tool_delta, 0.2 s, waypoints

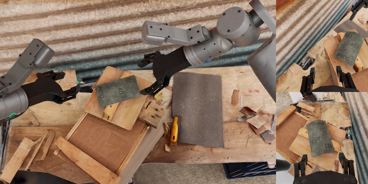R 14 601 312, -73 68 -7, -8 1 100, 72. L -173 593 295, 51 64 57, 75 0 -66, 50. Camera 912, 0 91 41, 100 0 0

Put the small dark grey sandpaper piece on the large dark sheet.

R508499507502498497500 L500500500500500500499
